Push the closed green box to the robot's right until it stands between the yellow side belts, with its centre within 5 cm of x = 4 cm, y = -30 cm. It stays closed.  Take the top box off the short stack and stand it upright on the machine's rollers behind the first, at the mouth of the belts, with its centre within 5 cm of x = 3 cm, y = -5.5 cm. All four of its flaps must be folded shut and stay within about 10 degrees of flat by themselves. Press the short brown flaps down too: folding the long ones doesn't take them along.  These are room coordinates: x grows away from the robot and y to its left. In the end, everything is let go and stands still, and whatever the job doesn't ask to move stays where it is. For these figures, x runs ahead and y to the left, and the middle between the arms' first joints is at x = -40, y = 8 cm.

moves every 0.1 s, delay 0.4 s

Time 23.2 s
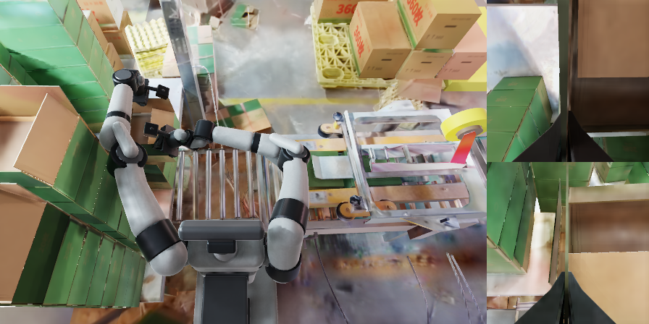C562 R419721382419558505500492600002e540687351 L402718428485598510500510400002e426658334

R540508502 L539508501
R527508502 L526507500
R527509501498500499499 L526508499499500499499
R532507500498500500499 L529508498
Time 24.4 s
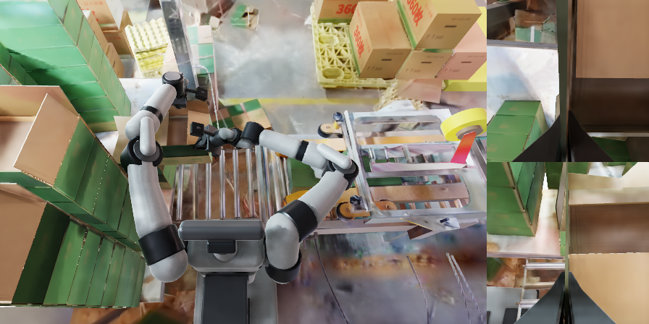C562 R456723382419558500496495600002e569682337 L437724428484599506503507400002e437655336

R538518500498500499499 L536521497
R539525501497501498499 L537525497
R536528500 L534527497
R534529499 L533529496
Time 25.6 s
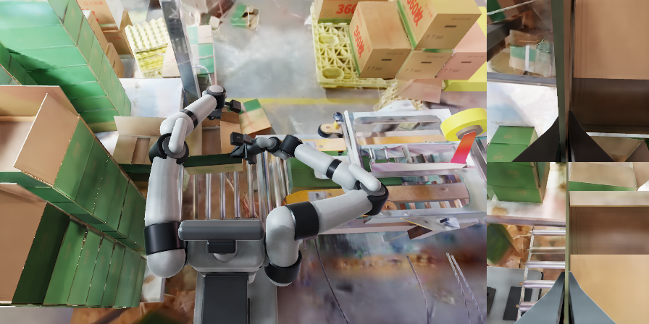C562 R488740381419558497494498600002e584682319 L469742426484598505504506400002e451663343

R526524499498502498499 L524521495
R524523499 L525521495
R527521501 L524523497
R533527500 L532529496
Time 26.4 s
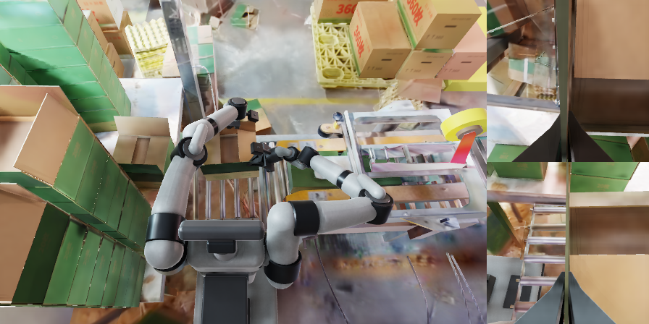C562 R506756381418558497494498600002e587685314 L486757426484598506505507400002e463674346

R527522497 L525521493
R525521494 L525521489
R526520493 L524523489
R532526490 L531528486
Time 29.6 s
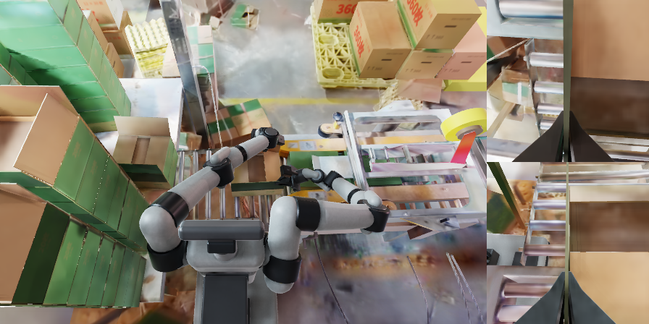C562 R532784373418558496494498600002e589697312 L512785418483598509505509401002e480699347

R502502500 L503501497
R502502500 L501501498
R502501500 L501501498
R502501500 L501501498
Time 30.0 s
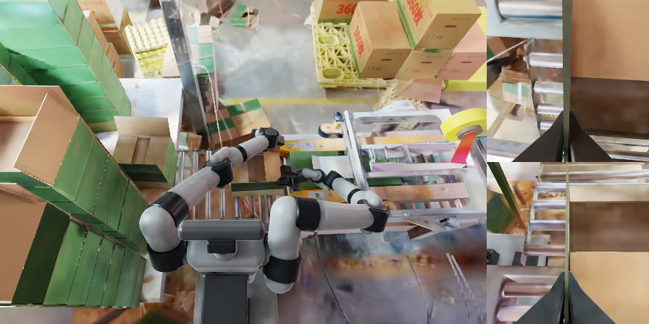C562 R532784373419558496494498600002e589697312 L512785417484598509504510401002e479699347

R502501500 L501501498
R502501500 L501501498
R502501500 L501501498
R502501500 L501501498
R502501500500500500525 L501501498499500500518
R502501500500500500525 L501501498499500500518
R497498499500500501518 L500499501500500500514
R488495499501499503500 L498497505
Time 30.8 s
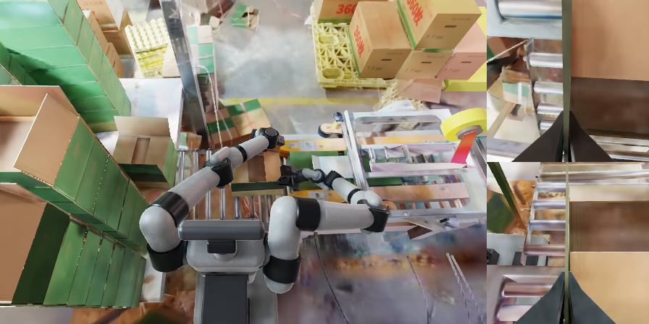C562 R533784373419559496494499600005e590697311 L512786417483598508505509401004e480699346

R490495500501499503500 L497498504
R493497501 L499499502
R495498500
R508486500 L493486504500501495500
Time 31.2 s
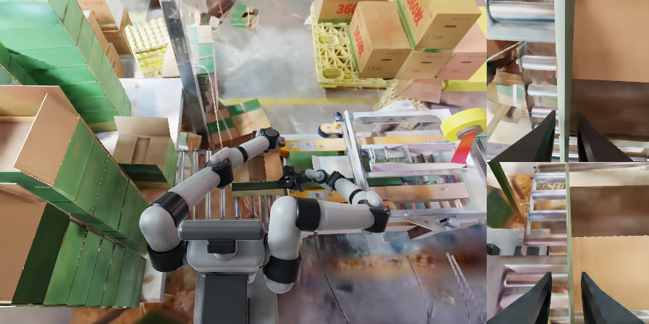C562 R535785373420560497496499600026e590696311 L513786416484599506506507400019e480699346

R522474500 L487473505499501489500
R533469500 L473464512501499489500
R535466504 L465465516501497490500
R521479504 L477481510501497494500
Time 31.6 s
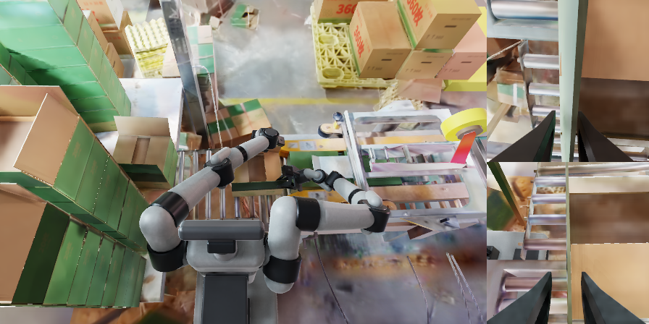C562 R535782373418558496495500600026e590694310 L515783414492600504503504400019e472696348

R509493502 L491493506
R502499500 L503499500
L506499498
L504499499
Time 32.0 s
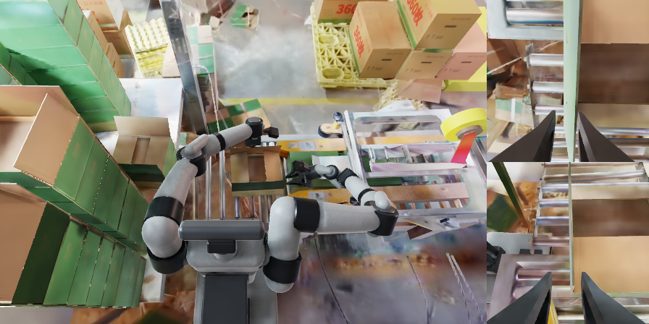C562 R545772374419559497496499600026e591689307 L504773419502600505506505400019e458691352

L503499499
L503500499
hold
hold
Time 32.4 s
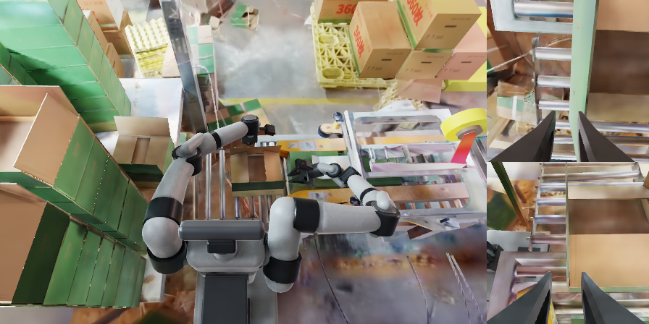C562 R545772374419559497495498600026e591688307 L505773419502600505506505400019e456691352

hold
hold
hold
L496501486499501496491
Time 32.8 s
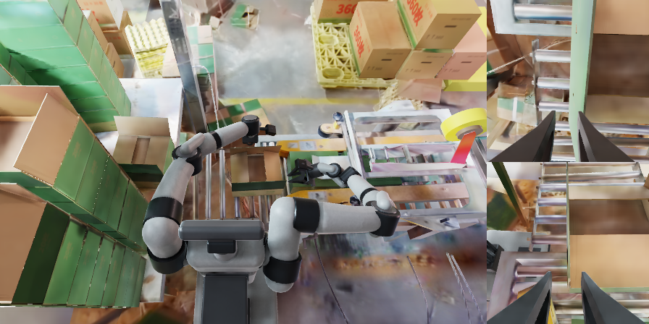C562 R545772374419559497495499600026e591688307 L506773418503600505506505400019e453691352

L492503471498501492491
L482505469498499492495
L475507473499497493490
L478508470498498493490
L483507468498499492500
L484518479499499496500
L483531488
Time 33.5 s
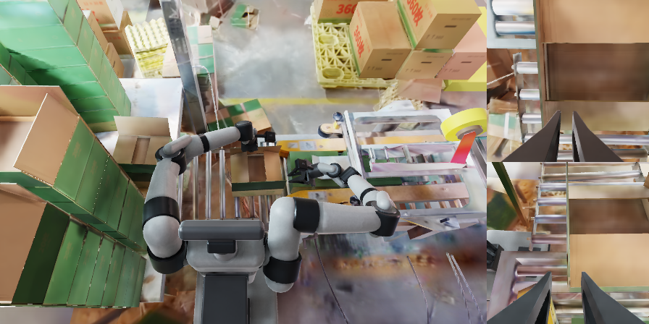C562 R545772374419559497495499600026e591688307 L505773406516599503504503400001e440692351

L485537491
L490528492
L493528498
L496533504
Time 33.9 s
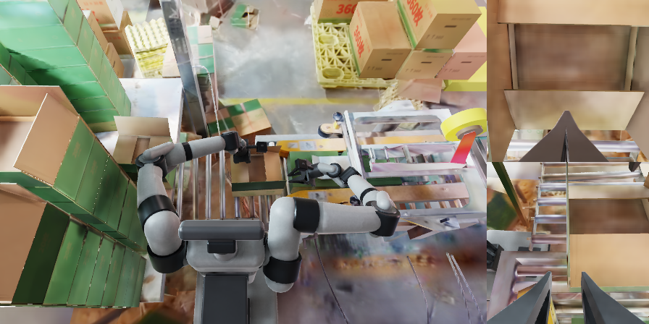C562 R545772374419559497495499600026e591688307 L501781395524597502505500400000e427698349

L496527501
L501523497
L502523502e511509501
L500517502
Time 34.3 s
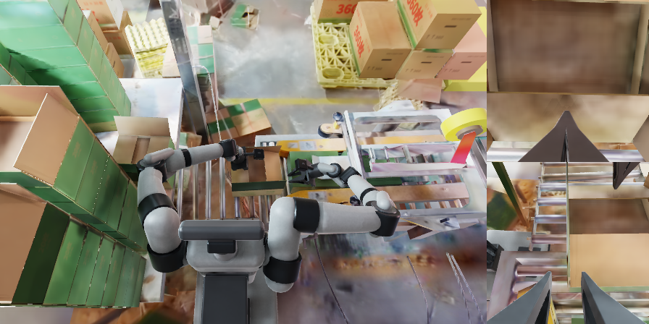C562 R545772374419559497495499600026e591688307 L499790395524597502506501400000e427703348

L497508498
L499488499
L500474499
L516467501
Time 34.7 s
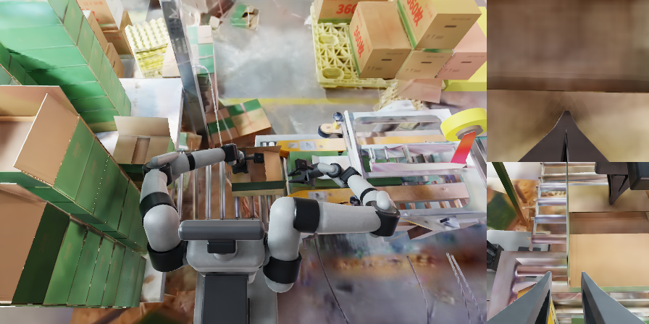C562 R545772374419559497495499600026e591688307 L500798395523597502506501400000e430706348

L529470503
L539482501
L541492499
L534500500
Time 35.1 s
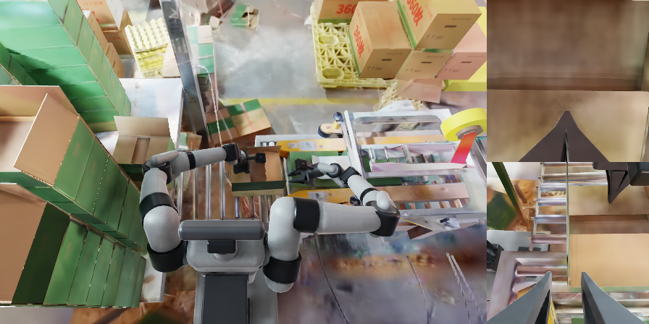C562 R545772374419559497495499600026e591688307 L504789395523597503506501400000e433704349

L520502500
L522504500
L527508502
L522507501
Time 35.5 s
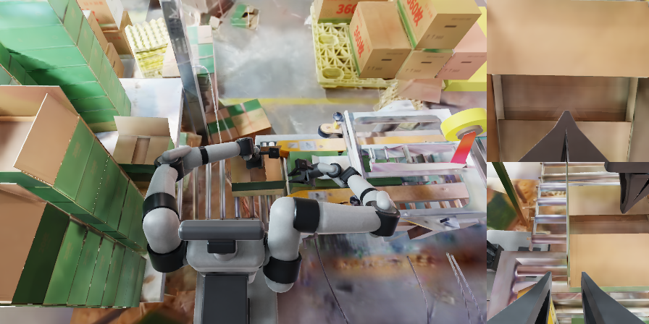C562 R545772374419559497495499600026e591688307 L518785395523597502505501400000e442703351

L512516497
L497530500
L489527502
L491523500
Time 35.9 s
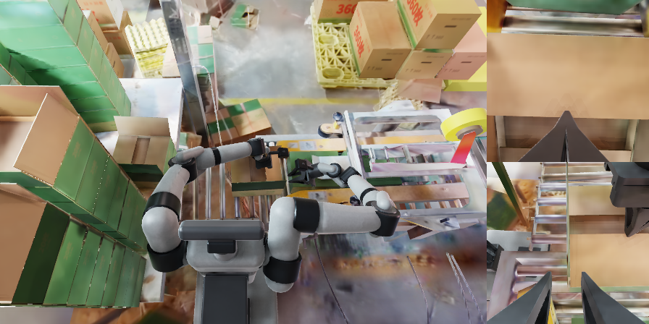C562 R545772374419559497495499600026e591688307 L528787395523597502505501400000e451706352

L493524502
L492519501
L493509500
L495489500
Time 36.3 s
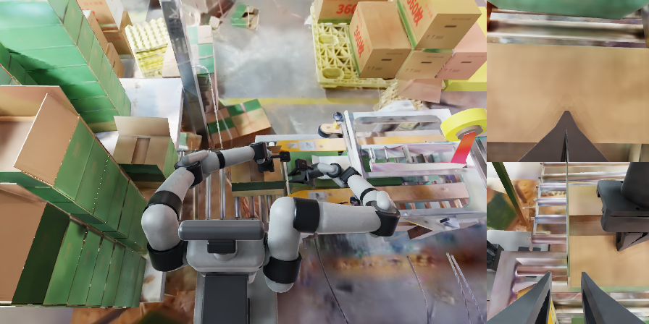C562 R545772374419559497495499600026e591688307 L528796396524597501506500400000e454710351

L495474500
L482460501500500501535
L466455501500500502535
L455455500501498502540
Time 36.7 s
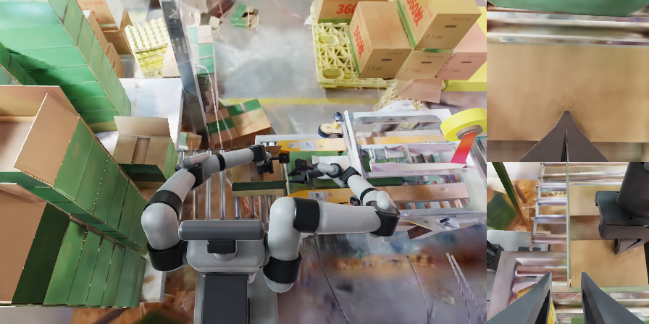C562 R545772374419559497495499600026e591688307 L527798395524597501506500400000e453710351

L455455496500498502540
L472475498500499501530e476474497
L486492504501499501515e493486498
L495500504
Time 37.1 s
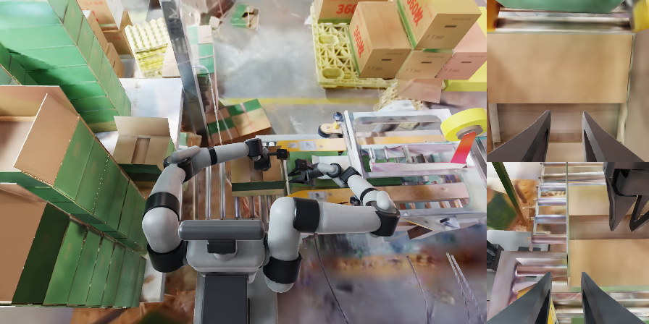C562 R545772374419559497495499600026e591688307 L519780393524597501504500400040e444701352

L496504499
L497503500
L497503500
L497502500
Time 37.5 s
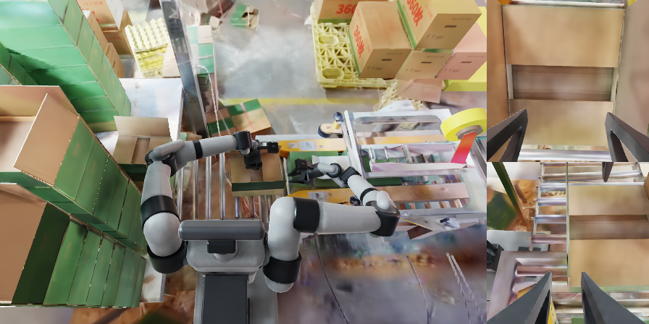C562 R545772374419559497495499600026e591688307 L513772393524597502506501400069e435694351

L498501501
hold
hold
hold
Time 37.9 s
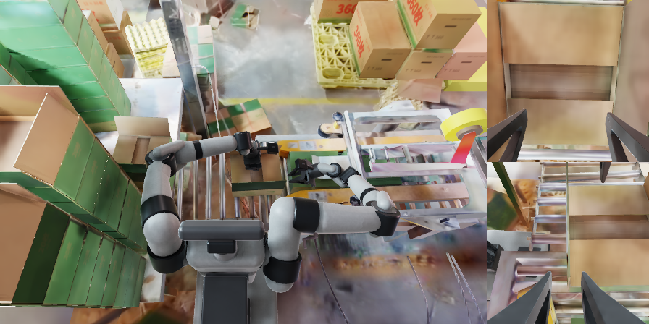C562 R545772374419559497495499600026e591688307 L512773393523597502506500400069e435694351

hold
L501499485500500501521
L504498470500500501521
L505499473499501500512
L502506477
L497511477
L499521480
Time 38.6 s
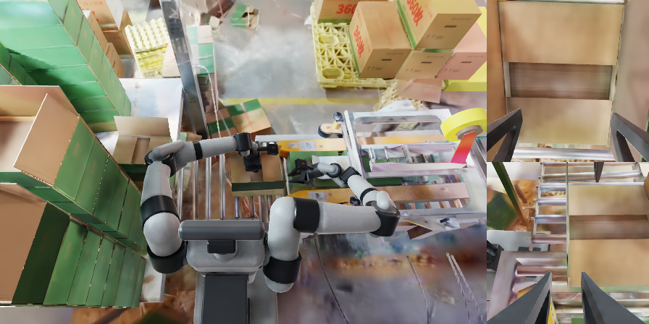C562 R545772374419559497495499600026e591688307 L513772388523597503506502400088e435695351

L499527493
L498520517
L499509532
L501502535
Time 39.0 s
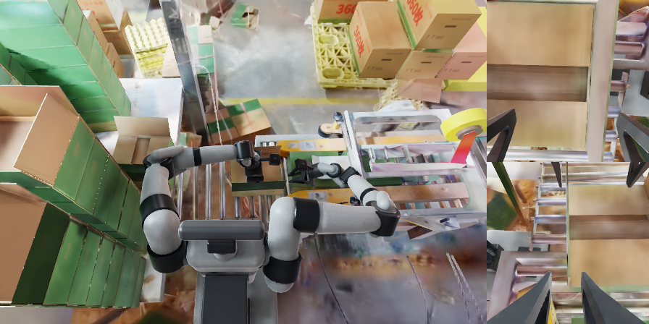C562 R545772374419559497495499600026e591688307 L514777379523597501505500400089e433699350

L501507533
L500514531
L501512522
L503487509
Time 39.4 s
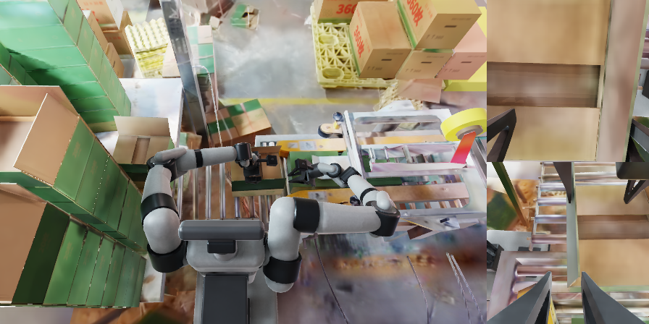C562 R545772374419559497495499600026e591688307 L511784389522597501506500400089e436702350

L506463501
L505456508
L503461518
L497482527
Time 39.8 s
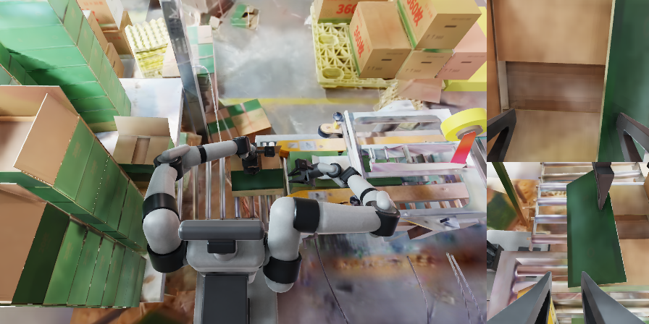C562 R545772374419559497495499600026e591688307 L510787398522598502506501400089e440699351

L498496534
L501500525
L505512508
L506525499
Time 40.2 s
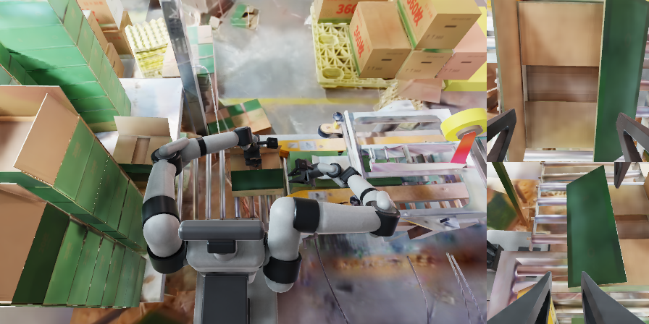C562 R545772374419559497495499600026e591688307 L511774404522598502506500400089e441693352

L503522483
L502510471
L504502463e484499498
L500515473e490505498
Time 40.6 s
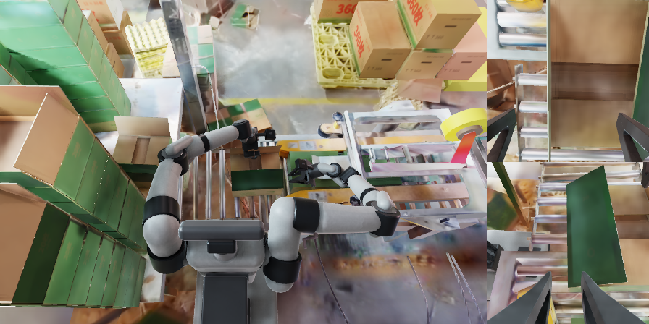C562 R545772374419559497495499600026e591688307 L511779410523597501506500400089e444694352

L496525482
L498524488
L499522492
L500518497
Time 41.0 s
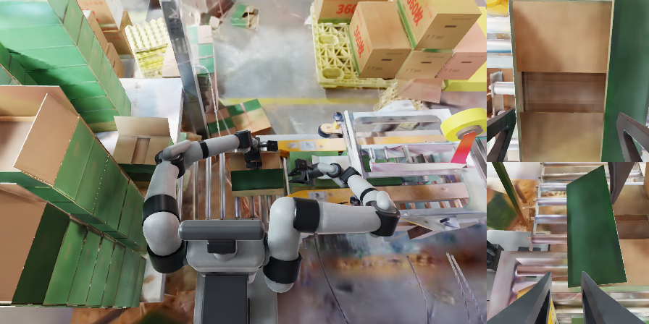C562 R545772374419559497495499600026e591688307 L513783399523597502505501400089e441698352

L499515501
L501512500
L501509501
L501508501
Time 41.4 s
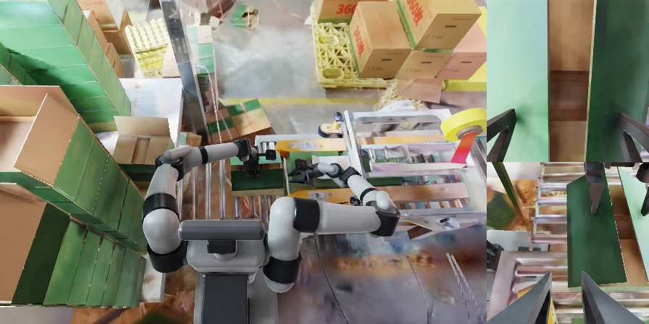C562 R545772374419559497495499600026e591688307 L511792396523597501506500400089e441702351

L501506501
L501506500
L501507500
L501508500
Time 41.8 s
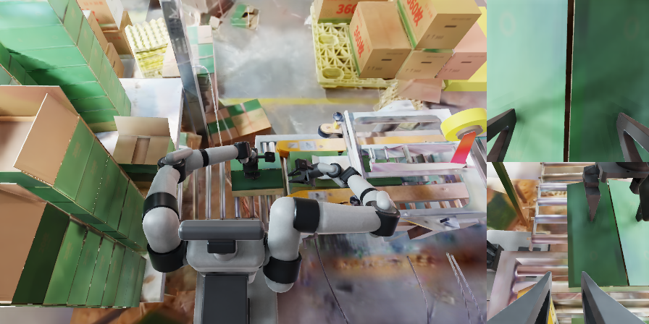C562 R545772374419559497495499600026e591688307 L511796396523597501506500400089e442705351

L499507500
L498506499
L497506498
L497506498
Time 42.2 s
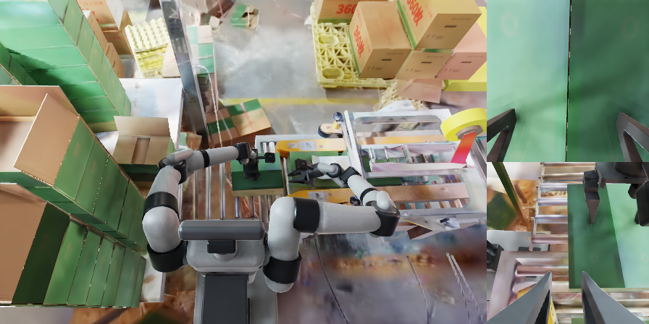C562 R545772374419559497495499600026e591688307 L512797396523597502506500400089e442706351

L497505498
L497506498
L497506498
L497505498
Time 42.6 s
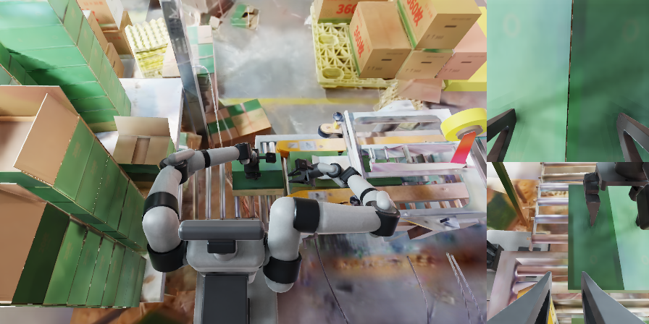C562 R545772374419559497495499600026e591688307 L513798396523597502505501400089e442706351

L497505498
L497505498
L497505498
L497505498
L497506498
L496491498
L494476498
L493461500
L495454503
L496456501
L496458501
L497476500
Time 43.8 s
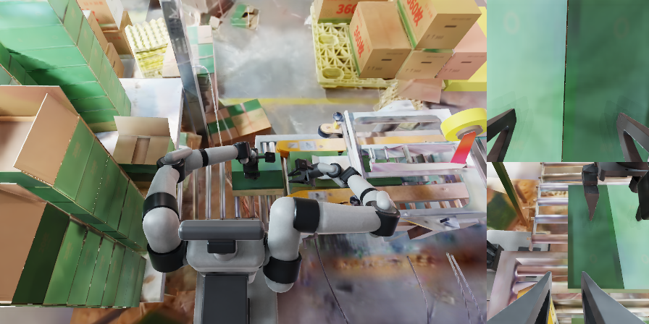C562 R545772374419559497495499600026e591688307 L511791395523597502505501400089e440702351

L499490500
L500499497
L501499497
L501499497
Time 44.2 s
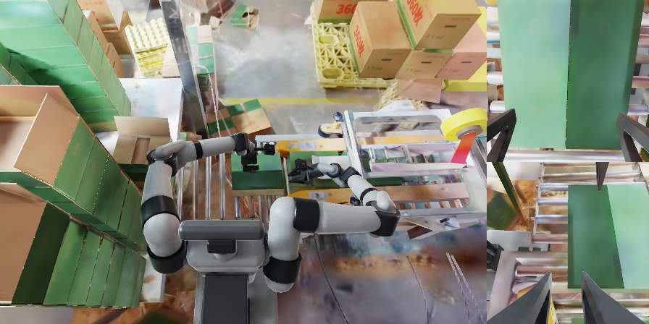C562 R545772374419559497495499600026e591688307 L509776397523597503505502400089e436693351

L501499497
L501499497
hold
hold
hold
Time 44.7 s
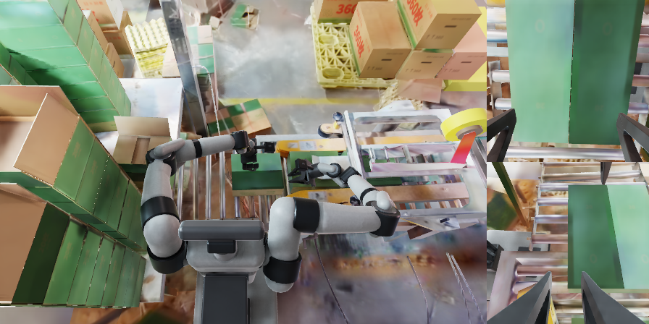C562 R545772374419559497495499600026e591688307 L509776396522597503505501400089e436692351

hold
hold
hold
hold
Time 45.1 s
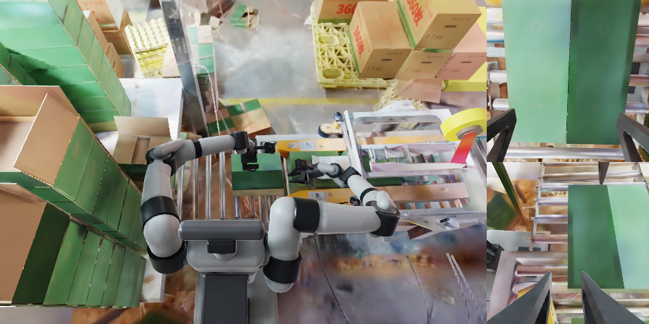C562 R545772374419559497495499600026e591688307 L509776396522597502505501400089e436692351

hold
hold
hold
hold
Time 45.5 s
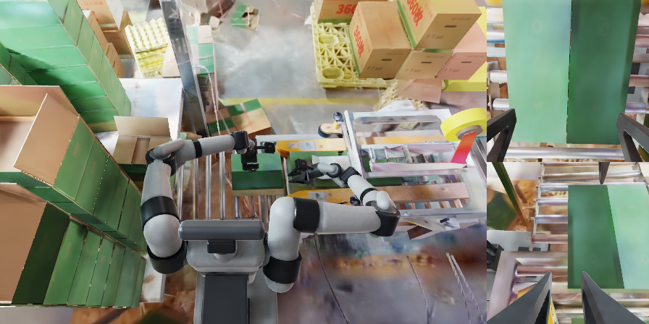C562 R545772374419559497495499600026e591688307 L509776396523597502505501400089e436692351

hold
hold
hold
hold
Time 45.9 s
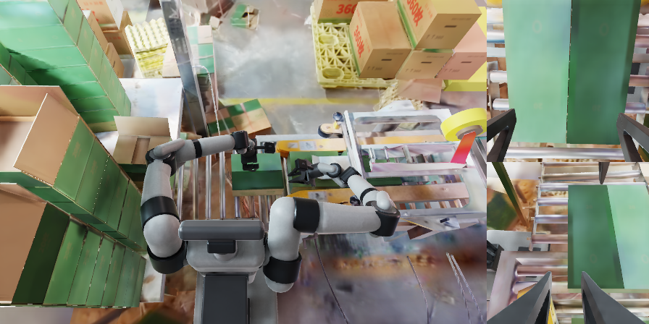C562 R545772374419559497495499600026e591688307 L509776396523597502505501400089e436692351

done
